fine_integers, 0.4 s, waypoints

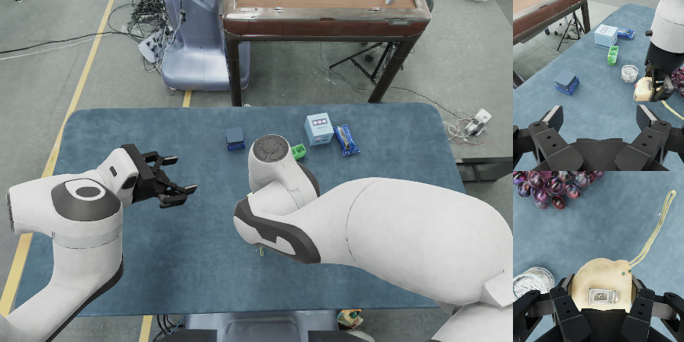R 448 3 84, -1 0 -100, -60 80 1, 61. L 466 208 251, 48 -60 -64, -79 -61 -3, 85. Camera 193 28 871, 41 0 -91, 1 -100 0
44756,307,8448,9899,-29722,-98,6065,46556,20839,25105,22906,-11516,10930,8462

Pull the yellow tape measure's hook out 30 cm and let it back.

44821,680,2723,9947,-29790,-65,2066,46450,20731,24994,22901,-11506,10911,8471
